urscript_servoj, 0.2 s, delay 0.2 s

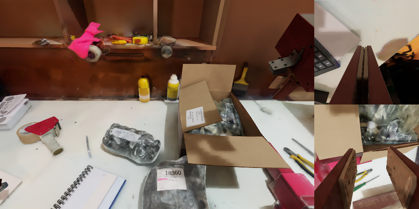R joints 83 96 -61 -69 -15 -74 126, 492 -294 374, 35 -2 -94, 93 -8 35, 27. L joints -81 82 115 -121 21 -44 -116, 361 484 76, -20 21 -96, -81 -59 4, 0. Base. Camera 170 -2 535, 84 -1 -54, 0 -100 1
servoj([1.4402, 1.6818, -1.0606, -1.2101, -0.2670, -1.2962, 2.1928]) # right
rq_move(161) # right
servoj([-1.4087, 1.4289, 2.0013, -2.1041, 0.3594, -0.7731, -2.0194]) # left
rq_move(255) # left
set_base([0.000, 0.000, 0.0000])

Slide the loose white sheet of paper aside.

rq_move(166) # right
servoj([-1.4195, 1.3405, 2.0813, -2.0800, 0.5241, -0.7605, -1.9572]) # left
set_base([0.000, 0.000, 0.0004])
